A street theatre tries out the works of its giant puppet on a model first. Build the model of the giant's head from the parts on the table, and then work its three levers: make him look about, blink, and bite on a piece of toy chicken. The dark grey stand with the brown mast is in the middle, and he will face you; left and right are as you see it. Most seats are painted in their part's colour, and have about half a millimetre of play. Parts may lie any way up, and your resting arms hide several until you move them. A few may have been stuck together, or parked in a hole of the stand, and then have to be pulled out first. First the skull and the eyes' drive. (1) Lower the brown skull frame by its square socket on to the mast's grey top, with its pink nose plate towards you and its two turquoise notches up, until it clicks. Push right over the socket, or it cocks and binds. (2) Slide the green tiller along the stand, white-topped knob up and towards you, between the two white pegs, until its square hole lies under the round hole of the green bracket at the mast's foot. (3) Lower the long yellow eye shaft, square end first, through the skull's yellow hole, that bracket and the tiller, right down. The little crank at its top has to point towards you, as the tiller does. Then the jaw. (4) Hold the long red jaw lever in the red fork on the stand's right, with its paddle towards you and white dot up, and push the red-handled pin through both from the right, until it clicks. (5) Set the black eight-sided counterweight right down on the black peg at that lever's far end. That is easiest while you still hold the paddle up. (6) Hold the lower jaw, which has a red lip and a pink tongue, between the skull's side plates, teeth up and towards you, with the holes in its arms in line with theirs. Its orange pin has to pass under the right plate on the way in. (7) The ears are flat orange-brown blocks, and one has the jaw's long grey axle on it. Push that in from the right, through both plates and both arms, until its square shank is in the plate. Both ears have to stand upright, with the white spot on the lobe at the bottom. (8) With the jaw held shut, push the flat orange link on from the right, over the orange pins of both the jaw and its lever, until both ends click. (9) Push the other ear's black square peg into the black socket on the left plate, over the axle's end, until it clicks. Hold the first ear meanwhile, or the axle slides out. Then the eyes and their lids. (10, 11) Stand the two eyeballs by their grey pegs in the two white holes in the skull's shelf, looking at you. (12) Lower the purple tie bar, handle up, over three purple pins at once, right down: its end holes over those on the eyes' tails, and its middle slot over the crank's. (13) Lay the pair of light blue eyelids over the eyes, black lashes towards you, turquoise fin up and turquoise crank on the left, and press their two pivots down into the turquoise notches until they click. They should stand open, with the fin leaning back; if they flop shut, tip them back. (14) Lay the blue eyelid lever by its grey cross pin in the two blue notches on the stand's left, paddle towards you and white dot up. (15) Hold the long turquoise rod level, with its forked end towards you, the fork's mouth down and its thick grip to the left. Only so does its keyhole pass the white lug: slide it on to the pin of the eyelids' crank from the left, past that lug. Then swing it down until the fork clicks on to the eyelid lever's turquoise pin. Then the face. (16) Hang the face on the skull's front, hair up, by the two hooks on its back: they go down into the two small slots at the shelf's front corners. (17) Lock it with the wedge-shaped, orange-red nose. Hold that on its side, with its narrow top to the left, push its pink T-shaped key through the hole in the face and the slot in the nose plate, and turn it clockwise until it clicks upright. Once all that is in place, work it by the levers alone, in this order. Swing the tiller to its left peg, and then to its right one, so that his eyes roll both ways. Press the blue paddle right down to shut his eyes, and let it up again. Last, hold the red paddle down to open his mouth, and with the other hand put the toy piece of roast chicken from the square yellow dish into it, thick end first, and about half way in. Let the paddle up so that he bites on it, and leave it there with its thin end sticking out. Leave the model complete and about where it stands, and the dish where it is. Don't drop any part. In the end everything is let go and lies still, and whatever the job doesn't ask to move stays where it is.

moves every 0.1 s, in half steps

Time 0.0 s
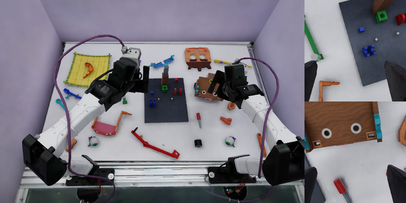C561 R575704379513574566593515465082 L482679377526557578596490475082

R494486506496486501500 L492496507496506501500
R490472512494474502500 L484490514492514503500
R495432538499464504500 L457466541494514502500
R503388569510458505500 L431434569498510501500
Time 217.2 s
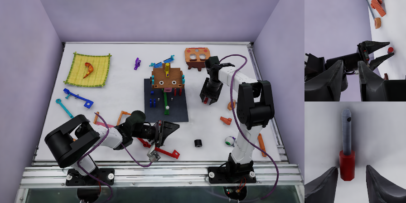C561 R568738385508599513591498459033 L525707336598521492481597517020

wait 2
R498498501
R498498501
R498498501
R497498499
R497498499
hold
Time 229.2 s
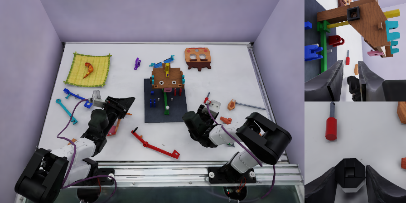C561 R566731368547527584587499451032 L475701369541509591530405496020

R497494503 L490490501504496499500
R497496503 L494494502
R495498504
R495498504
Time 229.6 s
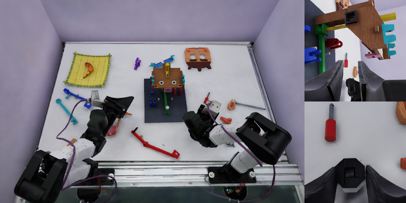C561 R566730368548526584587500450032 L474699369540507591529405495020

R495498504
R494498502
R494498502
hold
hold
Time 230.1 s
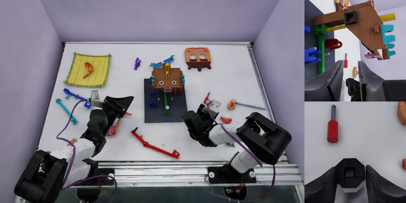C561 R566730368548526584587501450032 L474699369540507592529405495020

hold
hold
hold
hold
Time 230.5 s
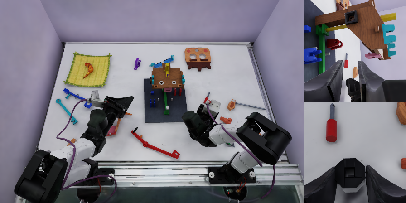C561 R566730368548526584587500450032 L474700369540507592529405495020

R497502503
R498504505503498503490
R497508503
R497514503
R502522499
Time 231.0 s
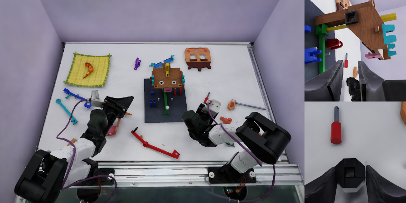C561 R565730369547525584587504450032 L474700369540507592529405495020

R505526496
R507528495
R508528493
R512532492494498496490
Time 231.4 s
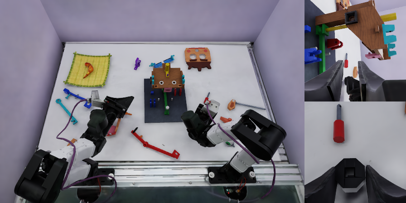C561 R564731370547525585587505450032 L474700369540507592529405495020

R515534488491498493490
R514530486492498494490
R514526486492498494490
R512522487494498494490
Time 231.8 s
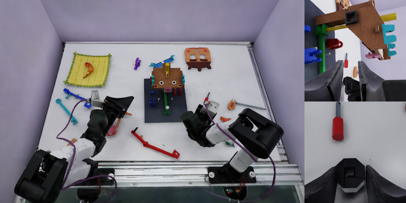C561 R564733370547525584587504450032 L474700369540507592529405495020

R515522488494498494490
R515522488494498494490
R515522488494498494490
R513520489494498494490
R504510494
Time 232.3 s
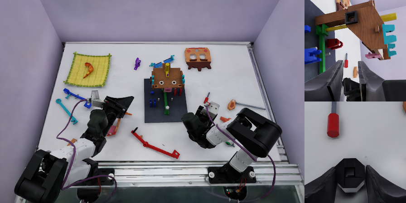C561 R565734369547525584587503451032 L474700369540507592529405495020

R502510495
R502508495
R502508495
R500500500500500500490
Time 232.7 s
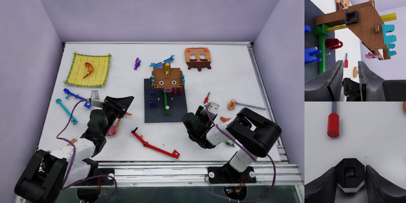C561 R565734369547525585587502451032 L474700369540507592529405495020

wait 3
R500500500500500500518
R500500500500500500518
R500500500500500500517
hold
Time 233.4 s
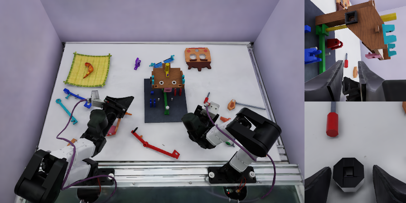C561 R565734369547525584587502451049 L474700369540507592529405495020

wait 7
R500500487499502498500
R501502474497504497500
R499498468
R496490470
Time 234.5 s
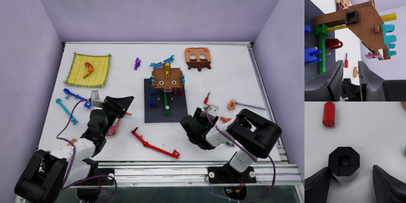C561 R565736365546528584588499452049 L474700369540507592529405495020

R503484471504508499500
R510486469503512497500
R512482457503512497500
R508476450501510496500
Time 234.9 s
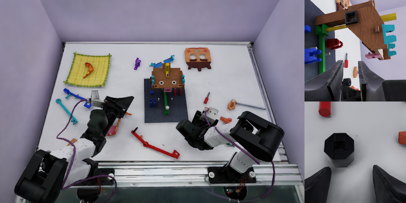C561 R564736361548529583587499451049 L474700369540507592529405495020

R484472448491502493500
R463468451485498488500
R455462463470496487500
R459466468452496485500
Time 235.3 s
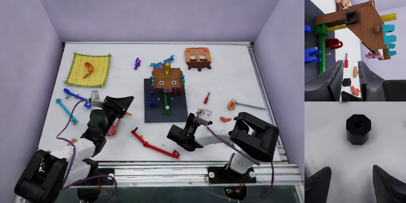C561 R554732355544535583589495455049 L474700369540507592529405495020

R471462461432494482500
R470454453419488480500
R462422441407476484500
R455392433401466491500
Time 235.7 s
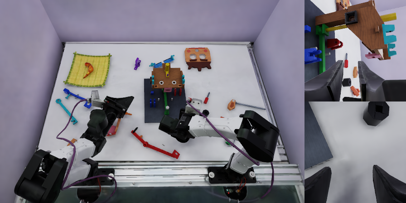C561 R544725352540559570592480465049 L474700369540507592529405495020

R462364418401454497500
R472352404403446503500
R485358388408434505477
R490364383411428513477
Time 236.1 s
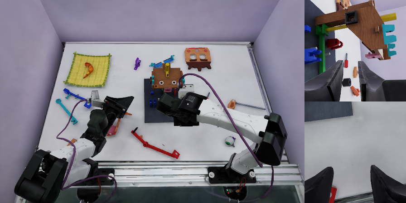C561 R534703343518585549598480497035 L474700369540507592529405495020

R482402392414420516483
R475438401418416521500
R465498415420412520500
R451538428421408524500
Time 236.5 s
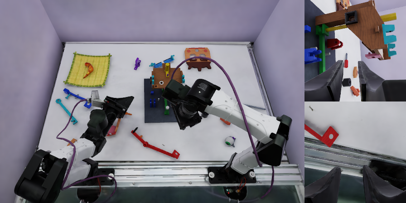C561 R529694332497598518593496537026 L474700369540507592529405495020

R442576444422408532500
R434598458423410540500
R442610463428420549500
R446608468434430558500
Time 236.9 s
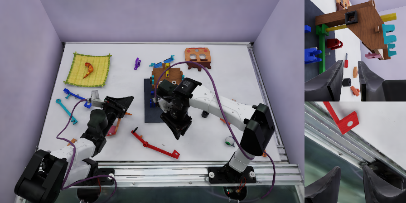C561 R524710327487596477572525565026 L474700369540507592529405495020

R456596471442444563500
R461580474450454567500
R467554478461468558500
R474534480471476549500
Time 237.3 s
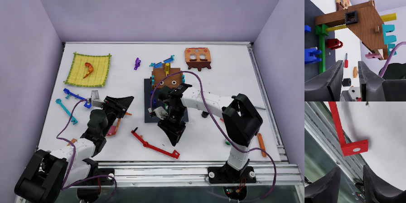C561 R521724325473584452550555567026 L474700369540507592529405495020

R479512484481486535500
R483498487485492524500
R490492489488496515500
R493492487489500510500
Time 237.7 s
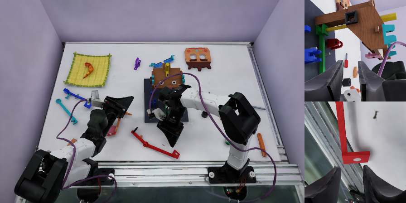C561 R519726324468579448540561569026 L474700369540507592529405495020

R496494489487500507500
R496494489487502507500
R498494488489502504500
R501494491492502501500
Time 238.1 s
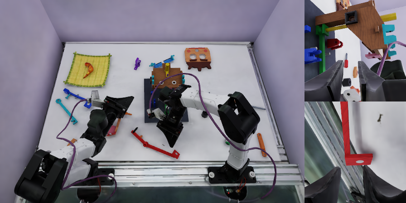C561 R518726324465577446538564566026 L474700369540507592529405495020

R501494491
R504496494
R504498494
R505500496
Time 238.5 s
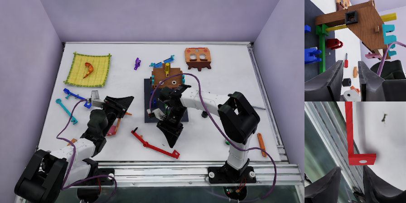C561 R518725323465575445538566565026 L474700369540507592529405495020

R504500499
hold
hold
hold
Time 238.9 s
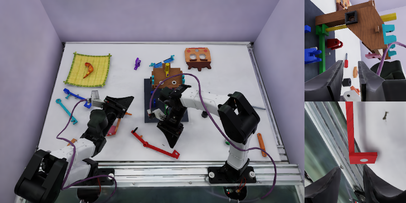C561 R518725323465575444539566565026 L474700369540507592529405495020

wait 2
R488514496503502503500
R478524491505504507500
R474534482505504507500
R470532481505504507500
R469520486505502509500
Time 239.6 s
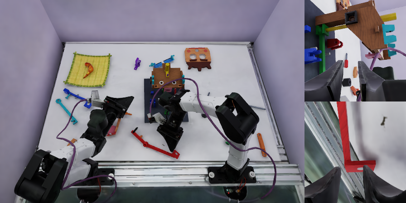C561 R518730320466576444540566564026 L474700369540507592529405495020

R469514490503502509500
R472512493503504508500
R474514492503504508500
R478512491502502506500
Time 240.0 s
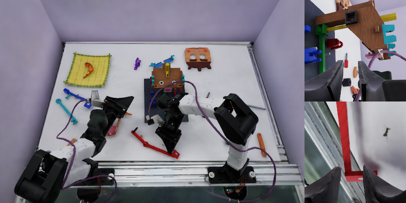C561 R516732318465576445540565564026 L474700369540507592529405495020

R480512490
R480510490
R481514488
R481510490499500504500
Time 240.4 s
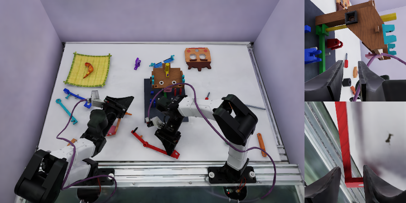C561 R516734317465576445539565565026 L474700369540507592529405495020

R483506493
R482502498
R483500500
R483498500
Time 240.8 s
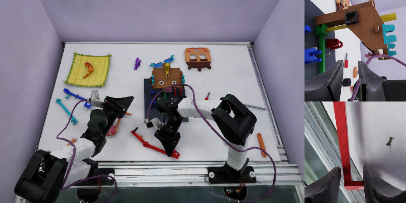C561 R516734316465575444540566564026 L474700369540507592529405495020

R483498500
R485498499
R489500500
R494500502
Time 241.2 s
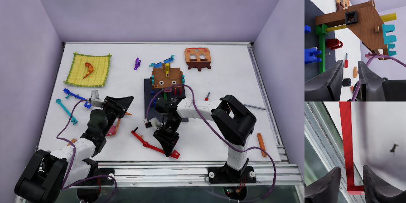C561 R514734316463575445538566564026 L474700369540507592529405495020

hold
hold
hold
hold
R502500499500500500474
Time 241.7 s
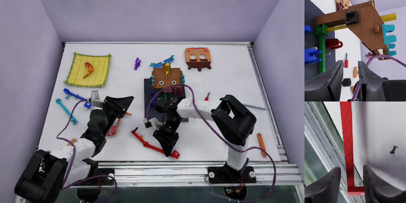C561 R513734316463575445538566564022 L474700369540507592529405495020

R502500499500500500474
R502500499500500500483
R502500499500500500493
R502500499500500500493
R502500499500500500493
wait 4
R506478498499502496493 L504512499492512520505
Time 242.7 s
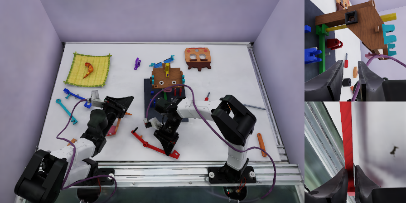C561 R513734316463575445538566564007 L474700369540508591530405495020

R511458496497502492493 L506526498484526540505
R514444503500508489493 L489474506494530553500
R515432512503512486493 L475426507505534560500
R515434524509520484493 L457382492520528567500
